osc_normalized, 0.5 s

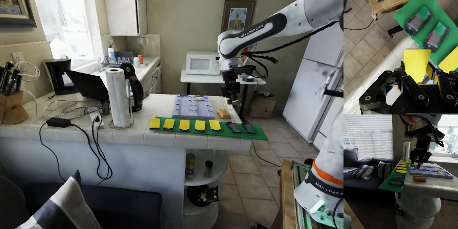R 429 -184 114, -28 8 -96, 30 96 -1, 48. Camera 225 698 460, 50 -74 -45, -83 -56 1

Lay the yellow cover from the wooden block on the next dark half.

[-0.043, 0.155, -0.129, -0.201, -0.376, -0.419, 0.82]
